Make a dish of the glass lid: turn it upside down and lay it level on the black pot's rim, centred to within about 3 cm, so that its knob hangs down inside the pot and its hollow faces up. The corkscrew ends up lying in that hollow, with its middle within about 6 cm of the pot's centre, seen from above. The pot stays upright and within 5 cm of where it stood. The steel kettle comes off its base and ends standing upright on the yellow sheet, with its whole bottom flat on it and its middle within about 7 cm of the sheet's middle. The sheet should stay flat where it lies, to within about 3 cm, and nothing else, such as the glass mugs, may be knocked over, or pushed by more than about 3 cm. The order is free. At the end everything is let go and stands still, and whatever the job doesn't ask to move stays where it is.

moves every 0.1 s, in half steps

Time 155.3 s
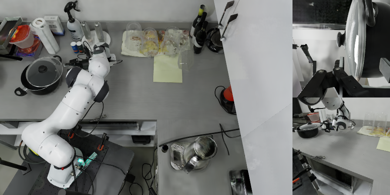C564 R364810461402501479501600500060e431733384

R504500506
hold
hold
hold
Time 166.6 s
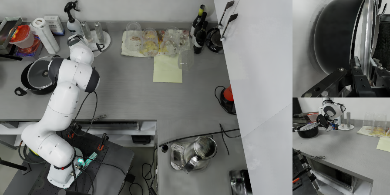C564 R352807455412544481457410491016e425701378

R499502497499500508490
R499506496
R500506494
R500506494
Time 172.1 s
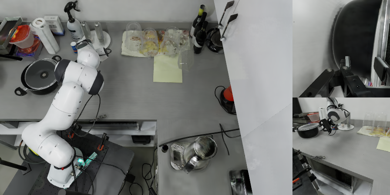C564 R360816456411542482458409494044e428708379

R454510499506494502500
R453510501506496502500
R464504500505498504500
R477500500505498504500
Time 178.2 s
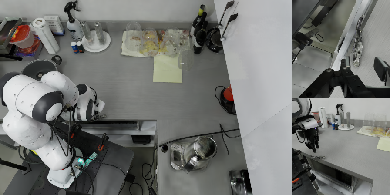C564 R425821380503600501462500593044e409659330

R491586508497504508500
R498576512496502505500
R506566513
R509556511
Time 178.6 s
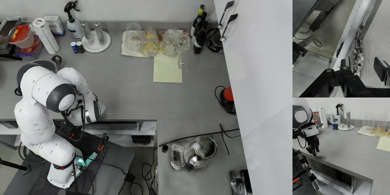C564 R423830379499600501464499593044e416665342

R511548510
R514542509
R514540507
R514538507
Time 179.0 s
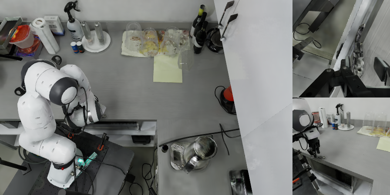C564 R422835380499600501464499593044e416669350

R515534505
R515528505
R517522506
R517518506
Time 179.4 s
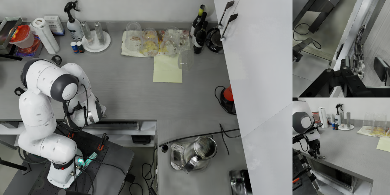C564 R422837380499600501464499593044e415671354

R517516506
R513514505
R508510503
R502506501
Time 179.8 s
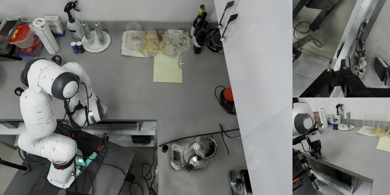C564 R424838381500600500464500593044e415672356

hold
hold
hold
hold
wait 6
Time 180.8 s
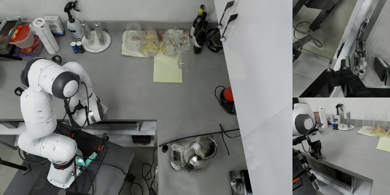C564 R424839381500600500463500593044e415673357

R501496498500502500460
R501496498500502500460
R501496498500500500460
R501498498500500500468
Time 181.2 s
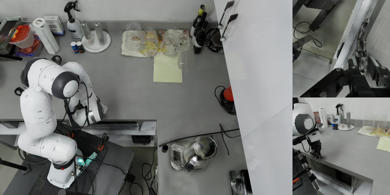C564 R424839381500600500464500593023e415673357

R499498497500500500478
R499498496500500500482
R499498496500500500482
R501498498500500500482
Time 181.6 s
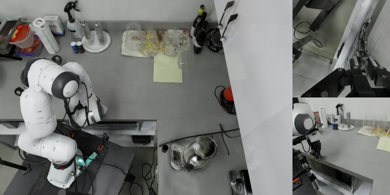C564 R424839381500600500464500593018e415673357

hold
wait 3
R500486500
R500470500
R484434509500496500490
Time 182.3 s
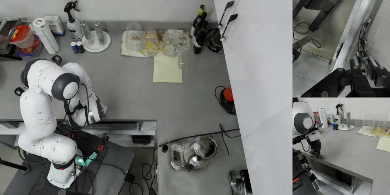C564 R423837381499600501464499593018e416671353

R473402518498494499490
R459400528499492497490e452422361
R445406532498488495490e422434387
R432420532496486494490e406448415
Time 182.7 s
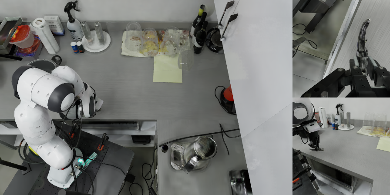C564 R417826388498600502463497593018e414663340

R426436532496484494490
R427448534495484496490
R430456537496486499490
R432458544496486499490
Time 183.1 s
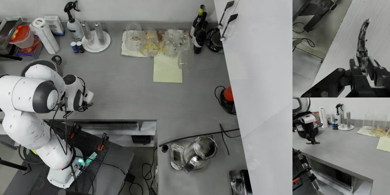C564 R406818393500600501457499590018e401659332

R427458553498486499490
R420456559498486499490
R415456564497486501490
R412454565497488501490
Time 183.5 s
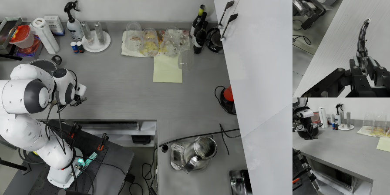C564 R397813398501600501452500588018e395657329

R412454565497488503490
R408456566497490503490
R406456565497492503490
R402458564497492503490
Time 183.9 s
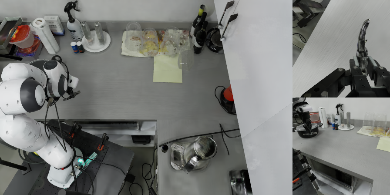C564 R387807406501600501446500584018e392657328

R400460563497492503490
R400464565497492503490
R400470565496492505490
R396478568496492505490
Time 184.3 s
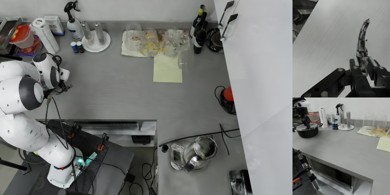C564 R375801415503600502441500581018e391658329

R394484569494492506490
R392488569494492506490
R389492570493492508490
R389498572493492508490
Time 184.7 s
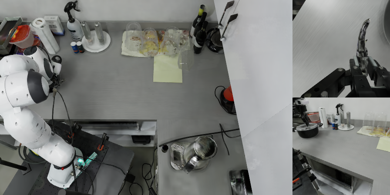C564 R363798423503600503436500577018e394659336

R389500572493492508490
R389506572494492506490
R391510573494494506490
R393512571494494506490
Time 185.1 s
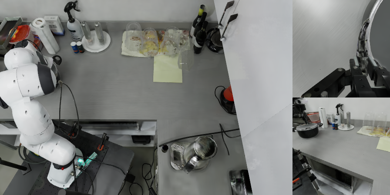C564 R351797430502600503432499574018e396663344

R395514572492494506490
R396516574492494504490
R396518574492494504490
R396524574494494504490
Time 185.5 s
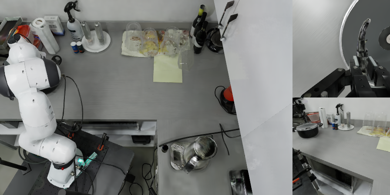C564 R339797438501600502429499570018e396668355

R397530573494494504490
R400534569495494502490
R424530554493498502490
R443546542493500502490
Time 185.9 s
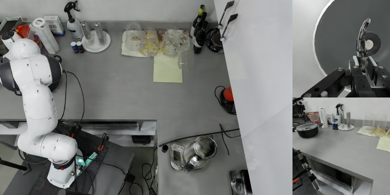C564 R326800446500600502425499566018e393676365

R461556533
R470562526
R471560522
R473552518
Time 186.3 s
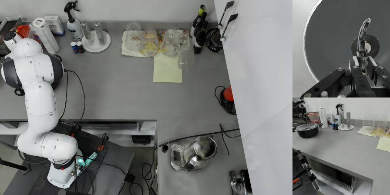C564 R325806448501600500425501566018e392681370

R473544516
R475538517
R476534515
R476534515e482526521
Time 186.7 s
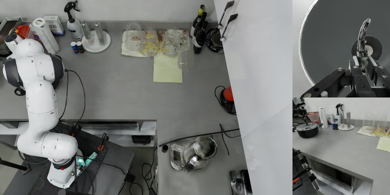C564 R325810449501600499425502566018e391684372

R476534515
R474532514
R472526514
R474522514501504504490
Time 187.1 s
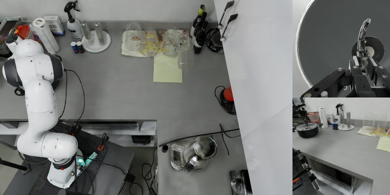C564 R325812449502600499425502566018e390685373

R475518512501504504490
R475516512501504504490
R475516512501504504490
R475516512501504504490
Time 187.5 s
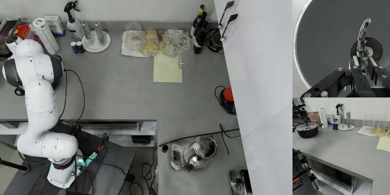C564 R324812449502600500425502566018e390685373

R480516510
R485512507
R492508506
R499502504
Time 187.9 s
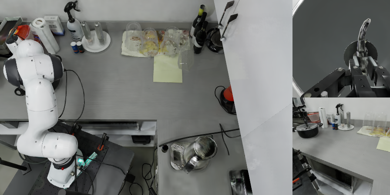C564 R321815450500600499426500567018e389687375

hold
R503496499
R503496499
R503496497
R503496497
R503496497
R503496497
R503496497
R503496497
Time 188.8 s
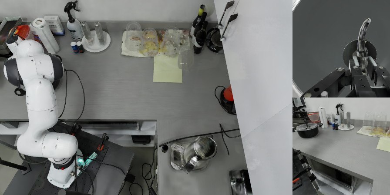C564 R321815451500600500426500567018e389688375

R503496497500500500540
R503496497500500500540
R501496496500500500540
R502498494500500500535
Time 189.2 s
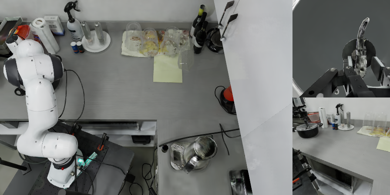C564 R321814451500600500426500567040e389687375

R502502494498500499527
R503502492498500499518
R502502494498500499510
R501502496
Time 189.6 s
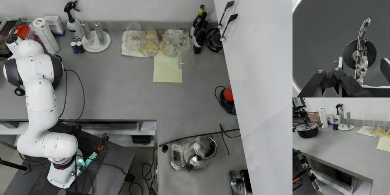C564 R321814451500600500426500567063e389687375

hold
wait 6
R501468498
R501436498
R516398491
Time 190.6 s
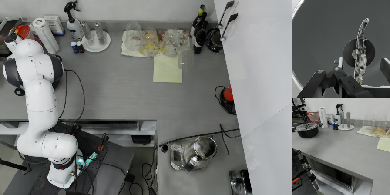C564 R321812451500600500426500567063e389686374

R529372484
R557392471
R578424457
R590456448499494497500
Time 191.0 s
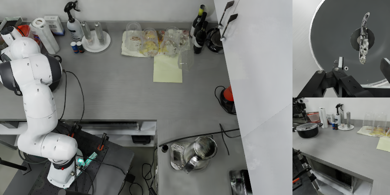C564 R328795449500600500427500568063e393676364

R595476446499494497500
R590482446500494500500
R586480451501494503500
R583478454503494503500
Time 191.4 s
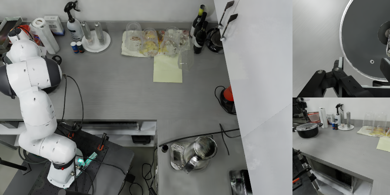C564 R342793441502600497427504568063e397669355

R584476457506494502500
R582476458506494502500
R582476458506494502500
R582476458508494501500
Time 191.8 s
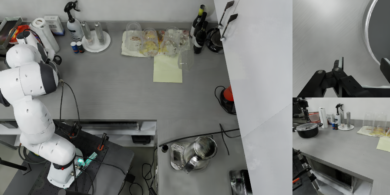C564 R356791434503600496427504568063e397663345

R583474461508494501500
R583474461508492501500
R584472463508492501500
R584472465509492499500
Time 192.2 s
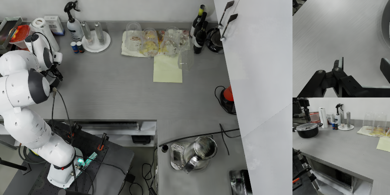C564 R369789427503600496426505567063e393659333

R585472468509494499500
R587472468509494499500
R586474470509494499500
R586474470509494499500
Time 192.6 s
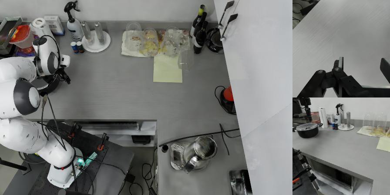C564 R380787421504600496426505567063e389657324

R586474470509492499500
R586474470509492499500
R586472470509492499500
R584472470509492499500
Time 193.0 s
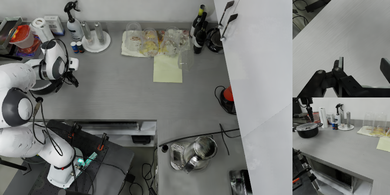C564 R395784414505600497426506567063e385656315

R584474472508492501500e491500446
R584474470506492500500e493500451
R582474469506492500500
R578476470504492499500
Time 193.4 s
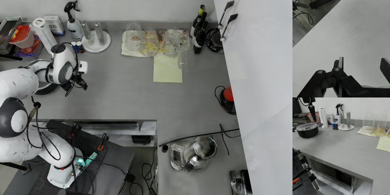C564 R409782408505600498426505567063e384656309

R577474467504492499500
R581474466503492499500
R586474466503492497500
R588474465501492496500
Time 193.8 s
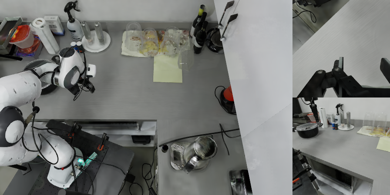C564 R420780403505600500426504567063e383656305

R591474463501490496500
R591474463501490496500
R591474461501490496500
R593474462501492498500
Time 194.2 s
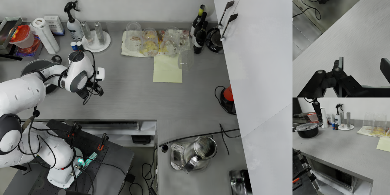C564 R433778397506600501426504567063e382657302

R591474461499492497500
R593474462499492497500
R593474464499492496500
R594474467499490496500
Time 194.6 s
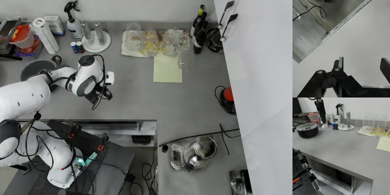C564 R447775389507600501425505567063e383657301

R596472467499490496500
R599472470499492497500
R601470471499492497500
R603472472499492497500
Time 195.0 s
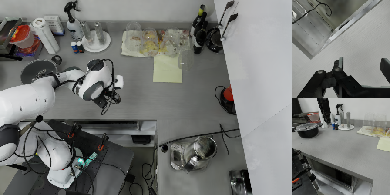C564 R459773382508600501425505566063e383657300

R605474472499492497500
R605476472498492499500
R607478471496492499500
R609480472496492499500
